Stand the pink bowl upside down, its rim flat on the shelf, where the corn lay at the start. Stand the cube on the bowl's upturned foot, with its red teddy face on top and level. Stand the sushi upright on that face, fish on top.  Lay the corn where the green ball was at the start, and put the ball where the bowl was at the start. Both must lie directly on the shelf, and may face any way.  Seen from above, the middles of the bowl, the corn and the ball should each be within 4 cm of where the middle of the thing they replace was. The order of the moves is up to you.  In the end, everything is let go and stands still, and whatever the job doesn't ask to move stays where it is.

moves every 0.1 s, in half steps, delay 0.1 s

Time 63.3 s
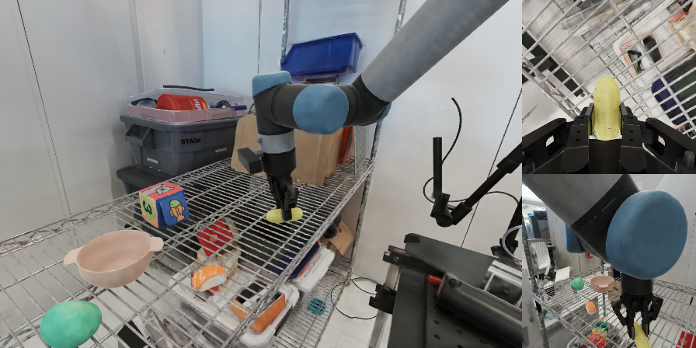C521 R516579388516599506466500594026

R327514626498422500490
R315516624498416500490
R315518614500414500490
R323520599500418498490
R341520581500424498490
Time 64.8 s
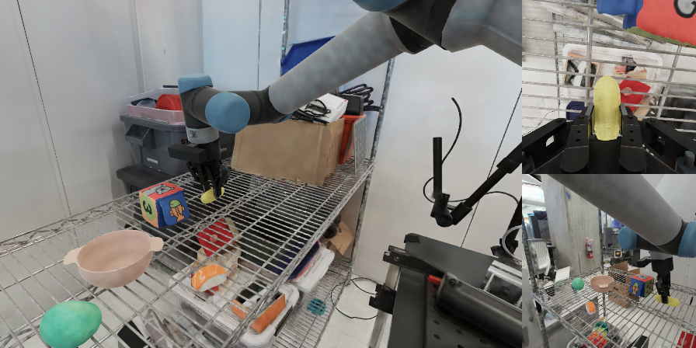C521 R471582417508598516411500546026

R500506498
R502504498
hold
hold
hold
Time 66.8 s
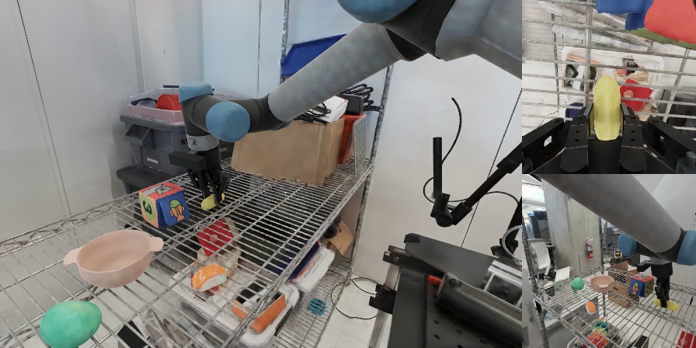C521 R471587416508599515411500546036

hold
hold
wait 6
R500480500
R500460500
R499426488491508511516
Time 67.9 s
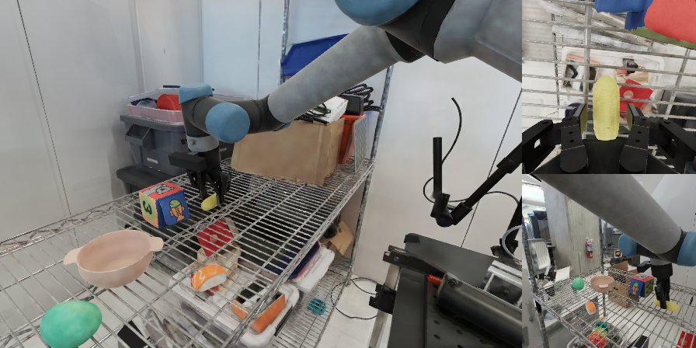C521 R471587416508599515411500546046

R497396477481516522516
R493376457472522533516
R491368440465528540516
R489366424462530544505
R489368412460532543500
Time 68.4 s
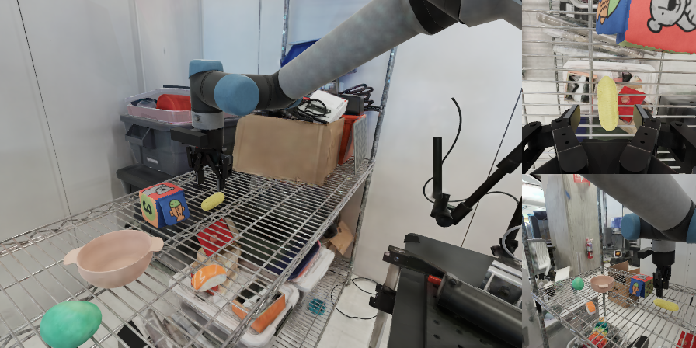C521 R470573412497600505416495553062

R488372404460532545500
R486376398460532545500
R489398412465528540500
R491420426470524535500
R494444449477518525500
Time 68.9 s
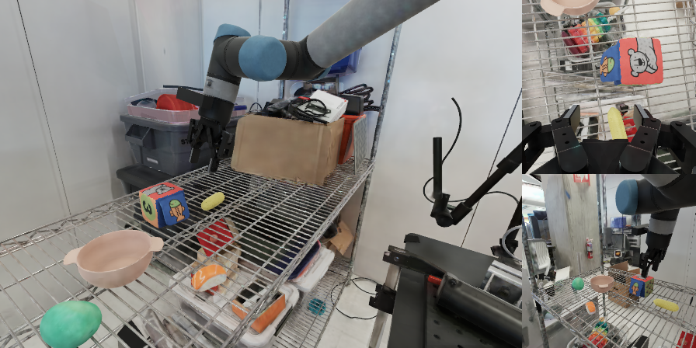C521 R468555399473596487427489568062

R496462465484512518500
R499476478491508511500
R501484488495504505500
R501490492
R502492496
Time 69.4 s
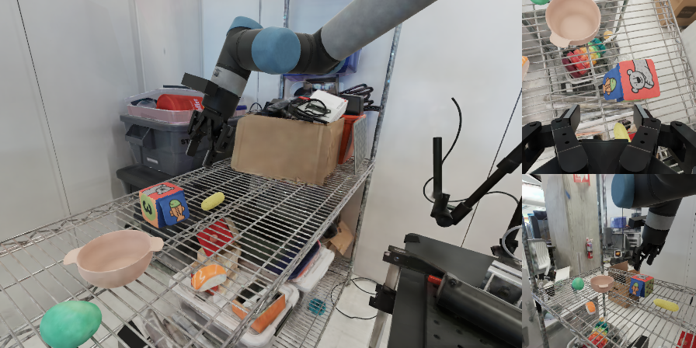C521 R467550394464591482433488573062

R502494496
R502494496
R500496496
R500496498
hold
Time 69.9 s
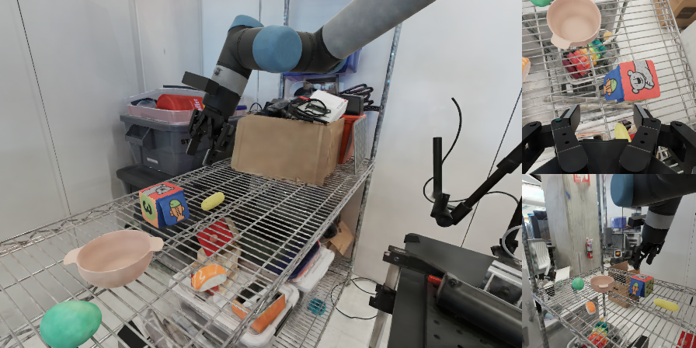C521 R467549393464591482433488573062

hold
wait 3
R496506498498502502500
R491518495497506506500
R480536485495512511500
R469558476490518519500
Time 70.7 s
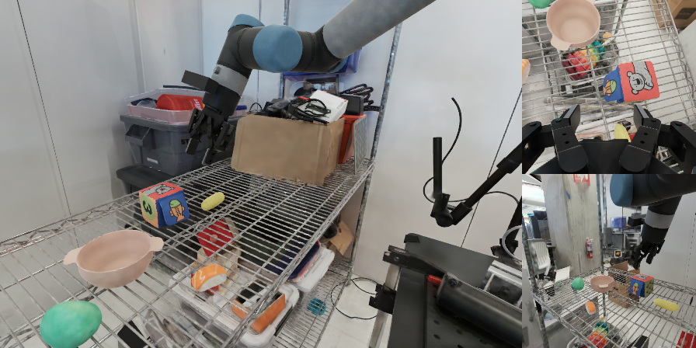C521 R467549393462591482434488574062

R460578463485524526500
R456592446480530534500
R456600430473532539500
R462598413469534542500
R471592396464532544500
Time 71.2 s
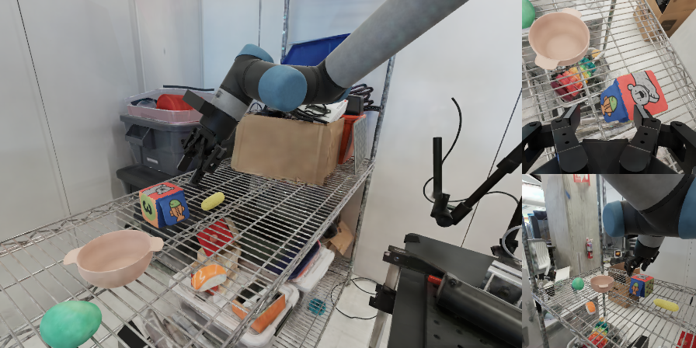C521 R460560387447583481446485583062

R480580383462530546500
R492568372460526543500
R504552368461522541500
R512538369463516538500
R519526377466512532500
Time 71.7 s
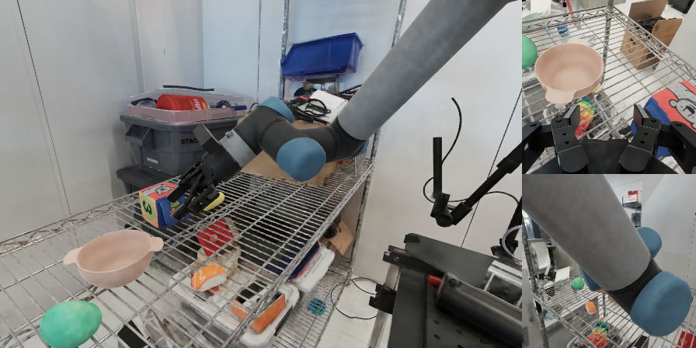C521 R457570370427564476463491592062

R521518394471508527500
R518512420477506519500
R515510447486504512500
R510508469491502507500
R506508483
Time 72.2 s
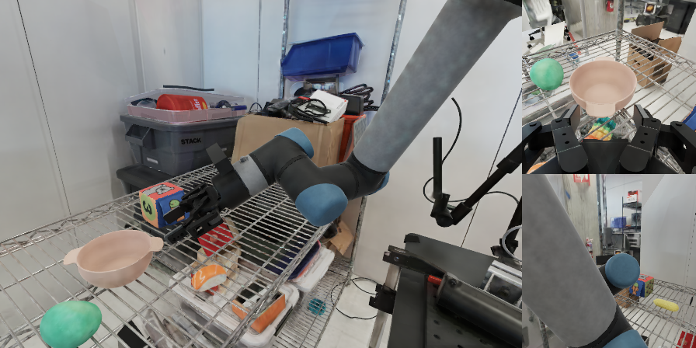C521 R459572356418550472467499595062

R505508491
R502508496
R502508498
R502506498
R502504500
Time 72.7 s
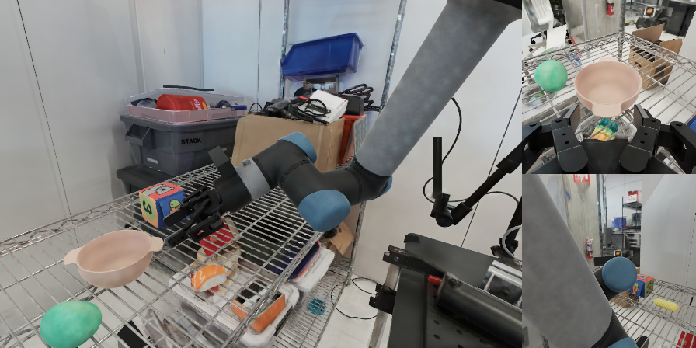C521 R460572354417548472468500595062

hold
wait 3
R484508496
R460522485500504500500
R448528481
R452524482
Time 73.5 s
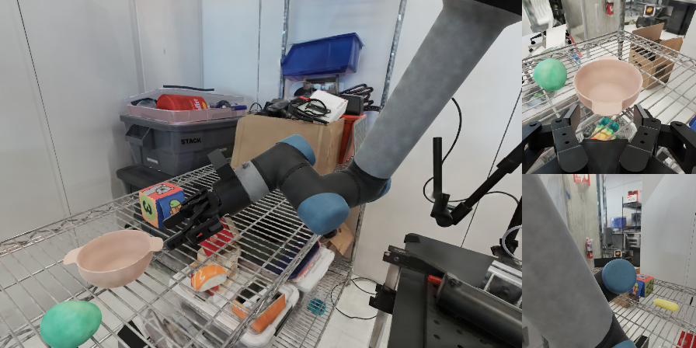C521 R459574354417548472468501595062

R466516486
R477508491
R487502494
R492500497
R494498499
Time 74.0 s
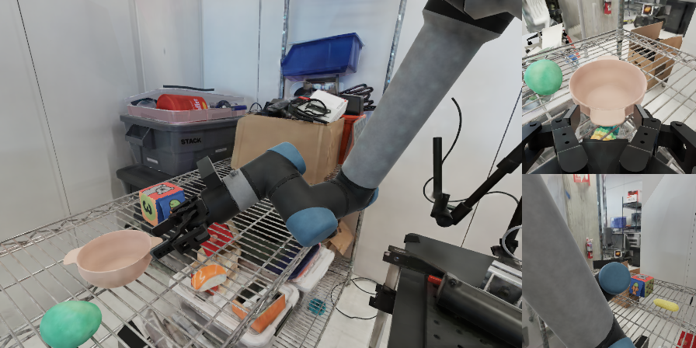C521 R454577352417548473470501595062

R496498500
R496498500
hold
hold
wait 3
R502500500500500500460
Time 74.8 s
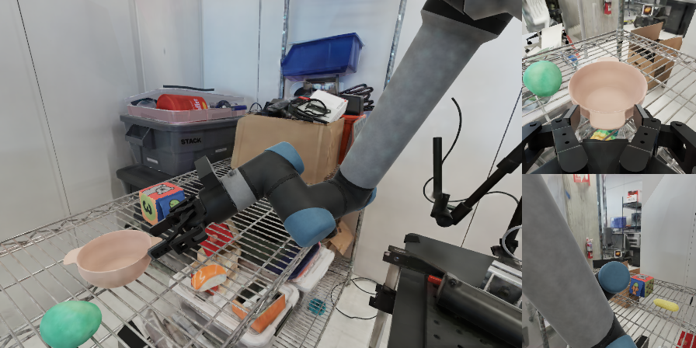C521 R453577352417548473469500595062

R502500500500500500460
R502500500500500500460
hold
R502500500500500500460
R502500500500500500460
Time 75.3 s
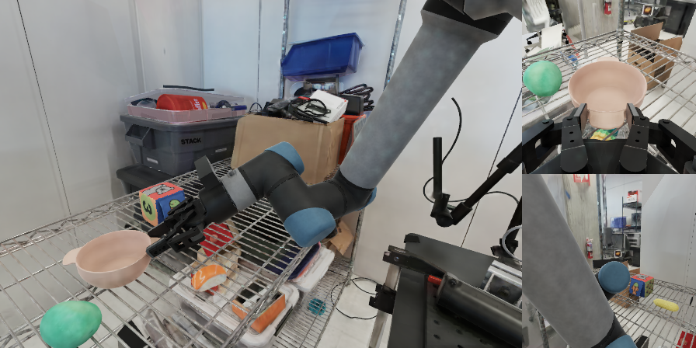C521 R453577352417548473469500595045

R502500500500500500460
R502500500500500500460
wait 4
R500482502
R500464502
R505454505504502484490
R511448507506504468490
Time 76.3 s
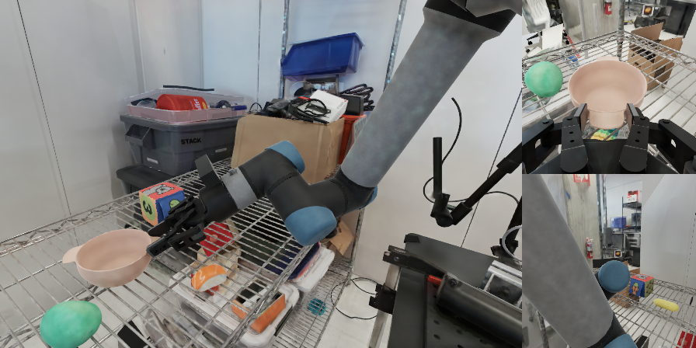C521 R454575352417549473469500595045

R519448510510506453490
R523450509511506443490
R529452510512506439490
R533452510512506435490
R535452512512506435490
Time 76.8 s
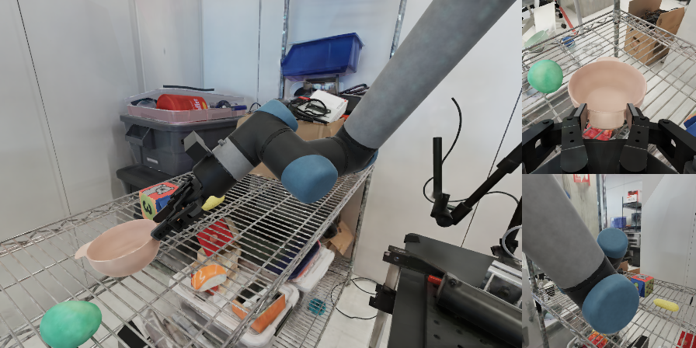C521 R457569354430568478473503596045

R536450515514506435490
R538450517514504435490
R538450519514504435490
R540450519514506435490
R540450519512506435490
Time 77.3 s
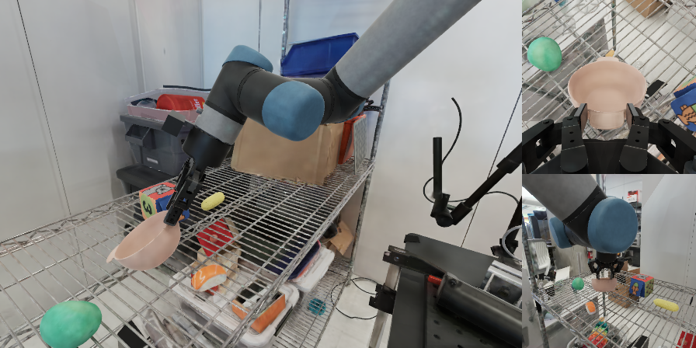C521 R463563356457589484477506597045

R542450519512506435490
R542450521514506435490
R544450522514506435490
R544450522514506435490
R544452522514506435490
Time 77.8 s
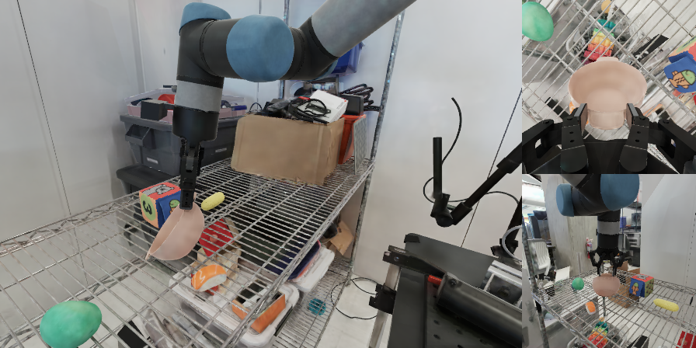C521 R470557359489599491483507598045

R544454522512506435490
R546458522512506435490
R546458522512506435490
R547460524514506435490
R547462524514506435490
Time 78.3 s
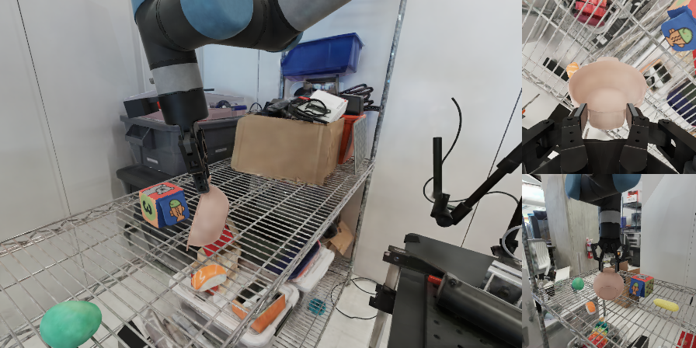C521 R477551363523597497488506599044

R536470519510504449490
R525478513509502463490
R515484508505502474490
R507490505504500482490
R503492504504500486490
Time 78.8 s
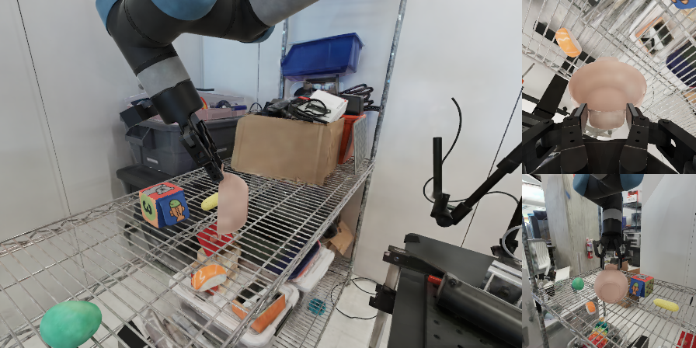C521 R483546365547588501492504600044

R502494502503500490490
R502494502503500490490
R502496502503500492490
R502496502501500492490
R500498502501502494490
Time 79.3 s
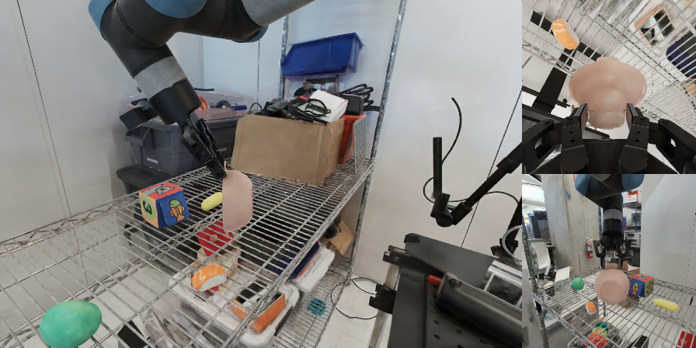C521 R485546366552585502492503600044

hold
hold
hold
R496498500
R496500500
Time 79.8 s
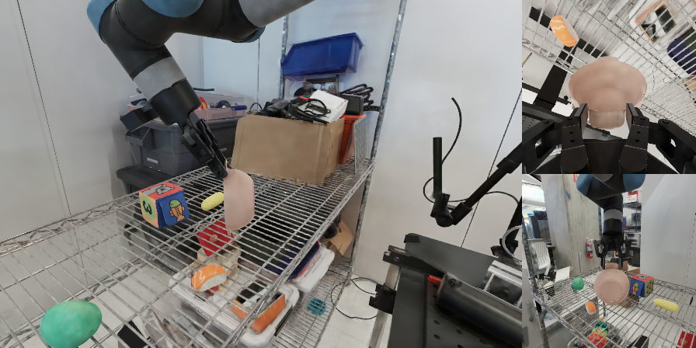C521 R485545366554584501493503600044

hold
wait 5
R509504505502498496490
R536520517506492485490
R574538533510486469490
R613556550516476452490
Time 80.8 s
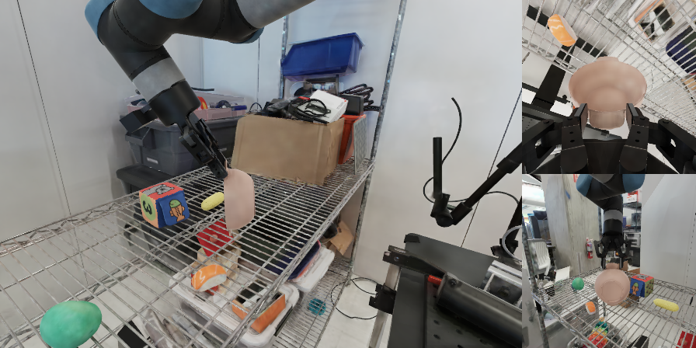C521 R486546367556583503492502600044

R643568566520468436490
R660570576521460426490
R661564580522456422490
R648554577517454426490
R623542566514458433490
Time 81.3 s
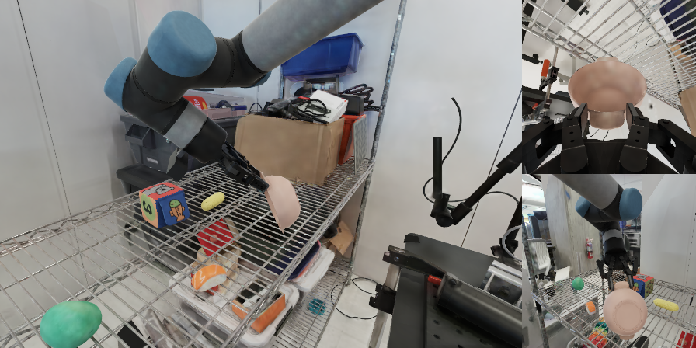C521 R506555376577560522475497597044

R591532549510466449490
R558520533506478467490
R536514519502486480490
R521508511501494490490
R511506505
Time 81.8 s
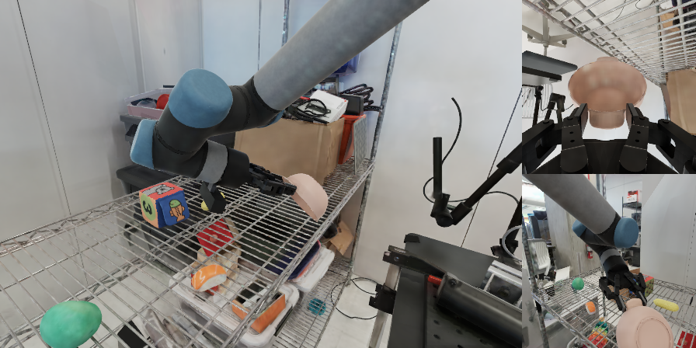C521 R518559383584539538459499591044

R508504503
R508502501
R506502501
R506502501
hold
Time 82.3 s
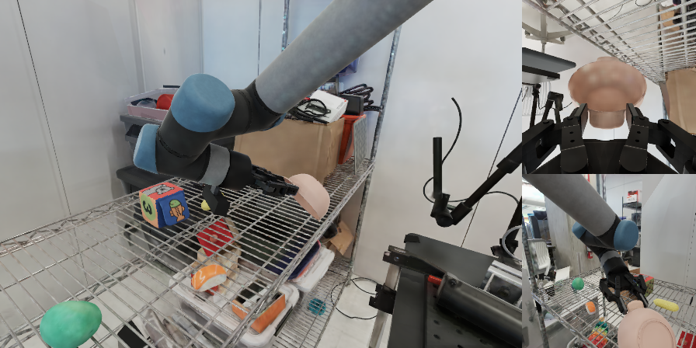C521 R519560384584537539458500591044

hold
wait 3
R492510497
R487520494
R481530492
R483526492
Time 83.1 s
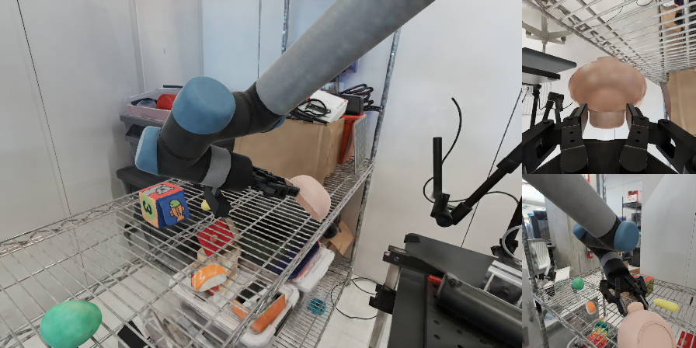C521 R519561384585537538459500591044

R477528491497500508490
R471528488494500515490
R466530486491500521490
R462532483489498527490
R467526486489498523490
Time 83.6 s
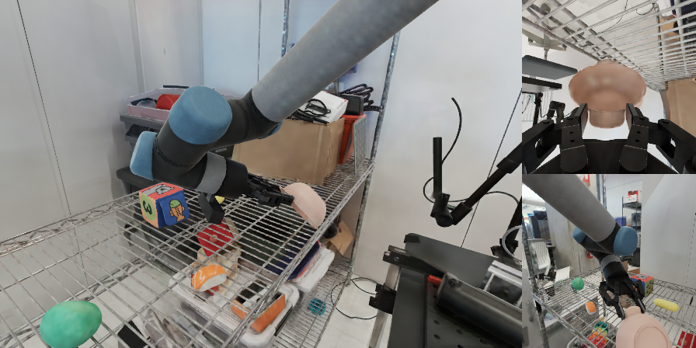C521 R516566382583542537459500591044

R469526486492498517490
R471526488497498510490
R471530486
R469532486
R471536486
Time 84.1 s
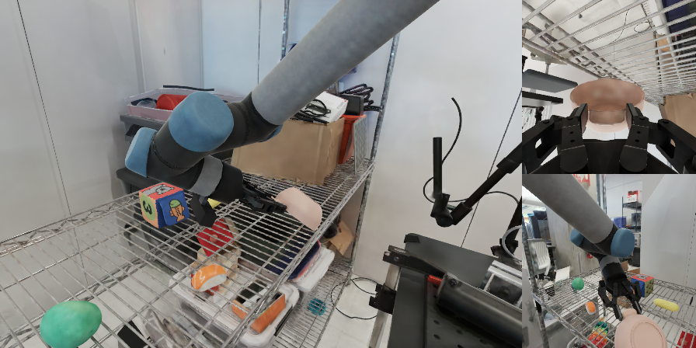C521 R513570381579549536458501591044

R471536488
R475536491
R477534491
R479532491
R483526494
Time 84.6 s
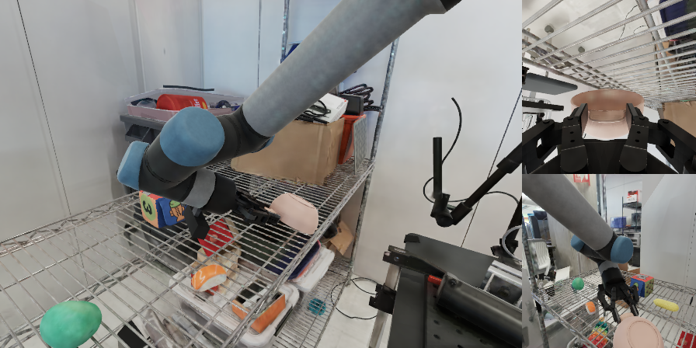C521 R509576379579549536458500591044

R485524494
R487522494
R486522496
R486520496
R488520497
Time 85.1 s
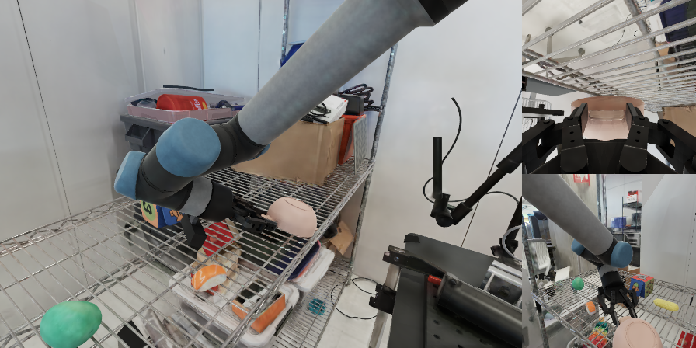C521 R508579378579549536458500591044

R488518497
R488516497
R488514497
R488514497
R490512497
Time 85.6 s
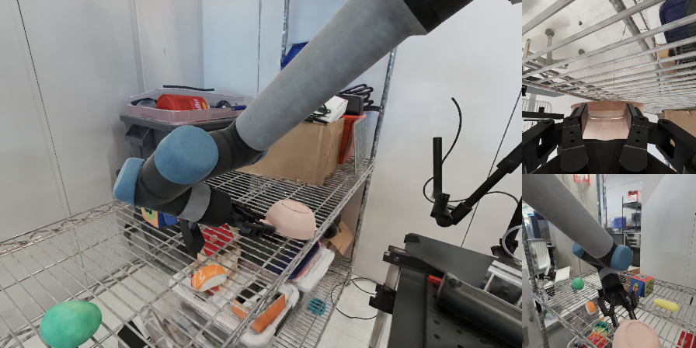C521 R507582378579549536458501591044

R490510497
R490510499
R490508499
R490508499
R492506499
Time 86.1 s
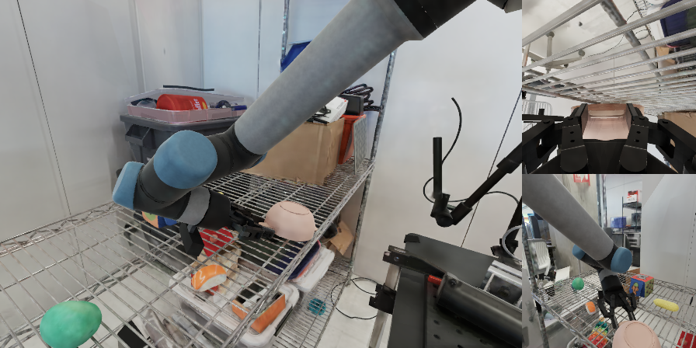C521 R507584378579549536458501591044

R492508499
R492508497
R492508497
R492508497
R492508499
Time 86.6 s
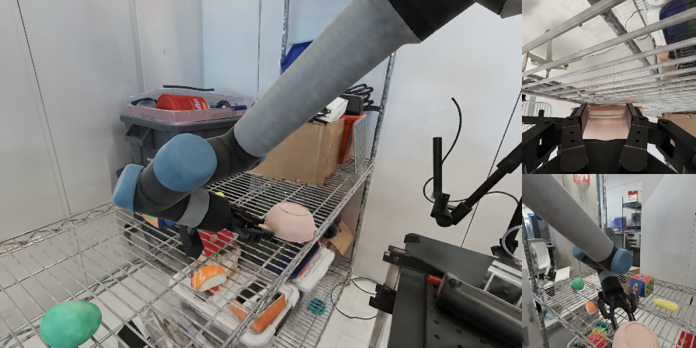C521 R507585378579549536458500591044

R492508499
R490508499
R492506499
R492504499
R492502499
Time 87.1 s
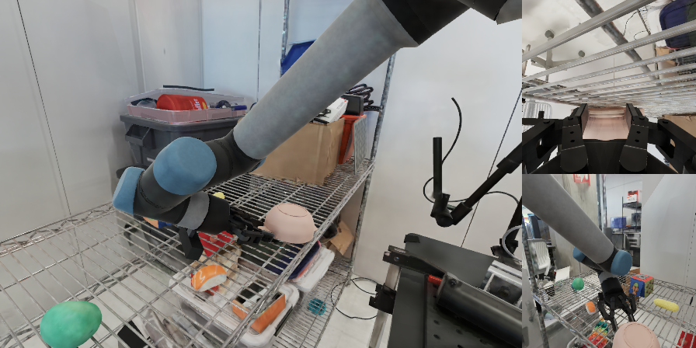C521 R507586378579549536458501591044

R492500499
R492500499
R492500499
R494500499
hold
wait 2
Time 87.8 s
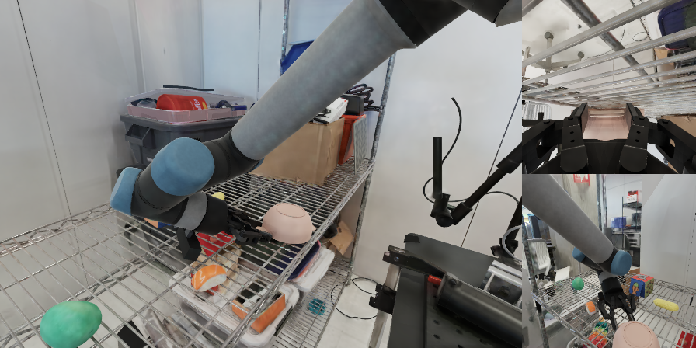C521 R506586378579550536458500591043

hold
hold
R502500500498500500517
R502500500498500500517
R502500500500500500517
R502500500500500500517
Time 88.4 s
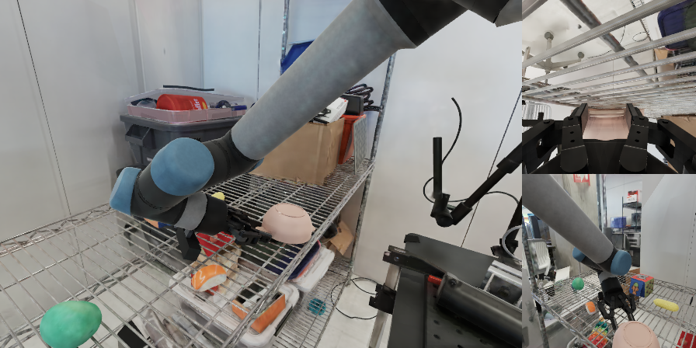C521 R505586378579550536458500591044

R502498500500500500516
hold
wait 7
R492486497
R487472494
R476448485498508514525
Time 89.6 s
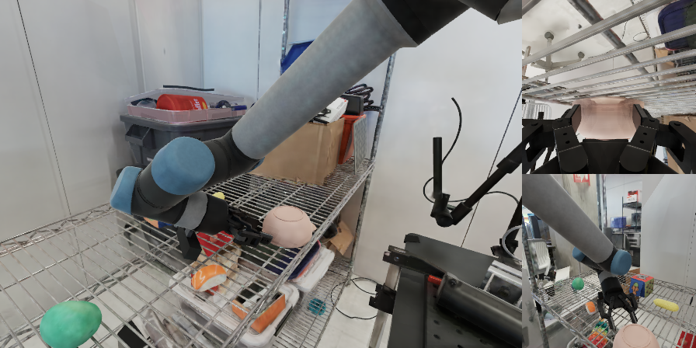C521 R506586378579550536458500591060

R466426478496516530525
R456412466495524544525
R447406457493528554525
R451420458494526550514
R456436462495522544500
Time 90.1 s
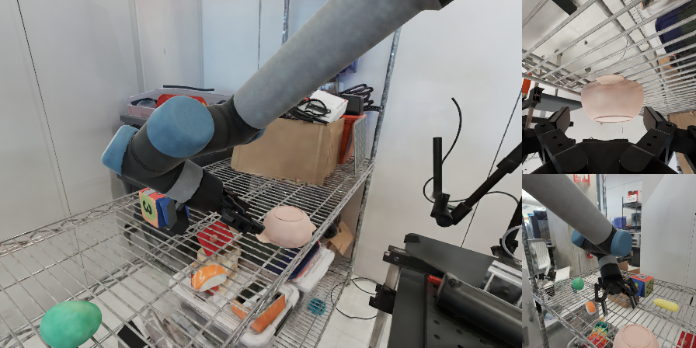C521 R501575374573562529466496594085

R467456472496516532500
R478472479497512524500
R488484486498508514500
R493492493499504508500
R497498496
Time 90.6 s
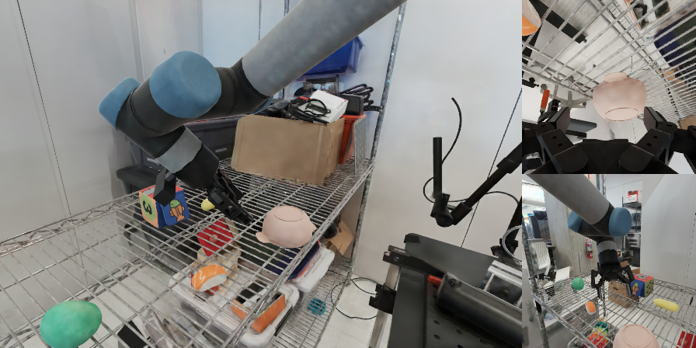C521 R496568370564574522475493597085

hold
hold
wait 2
R483504488501504506500
R443516455505512523500
R383528405506524547500
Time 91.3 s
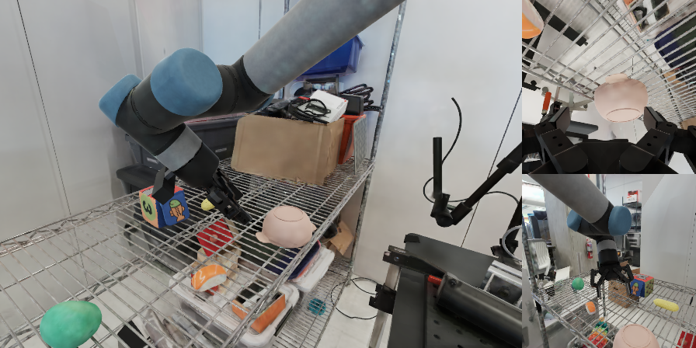C521 R495568369562575521476493597085

R315536346505536571500
R338530363505530561500
R298524322499536574500
R348514362497526556500
R318504324490530565500
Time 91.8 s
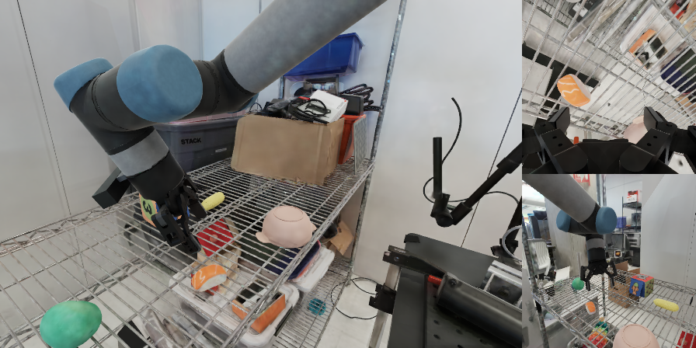C521 R473573351540590515495486599085

R303492298483532570500
R341490333485526557500
R346482330481524556500
R380480360483518542500
R416484399486512531500
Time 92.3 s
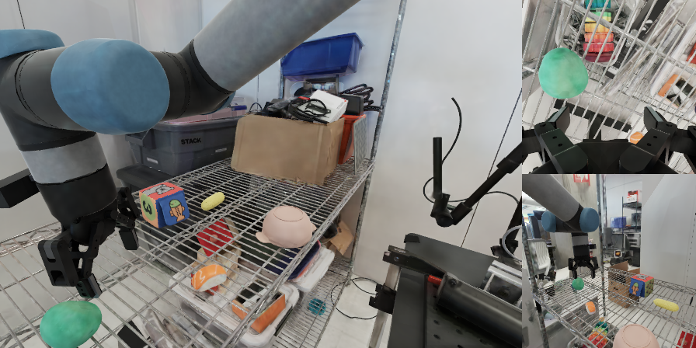C521 R448572326511599505514494599085

R448488433492506519500
R472492462495502509500
R486496480
R493498489
R497500492
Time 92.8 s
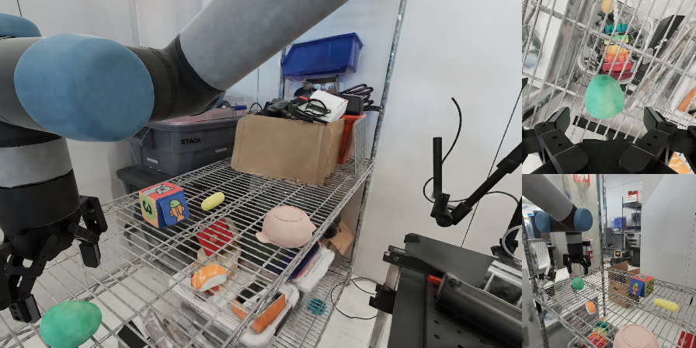C521 R440571316500600500518500598085

R497500496
R498500498
hold
hold
hold
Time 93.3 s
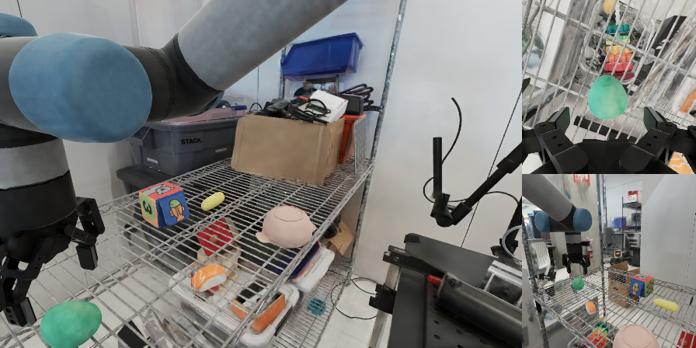C521 R439571315500600500518500598085

hold
R498530502
R498584500
R498614500
R500602498
R504578499
R506548497
R506530497
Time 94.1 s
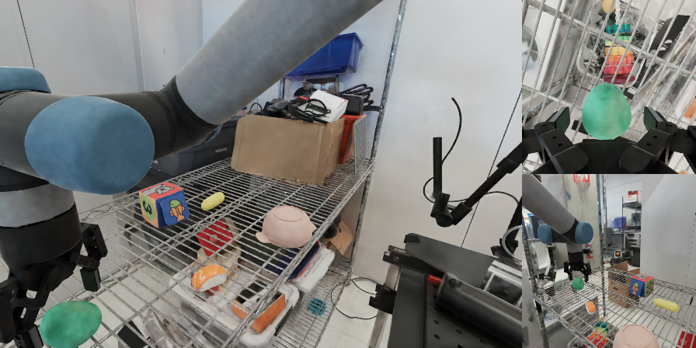C521 R439582316500600500517500598085

R506518497
R506514497
R504510499
R504508499
R502504498
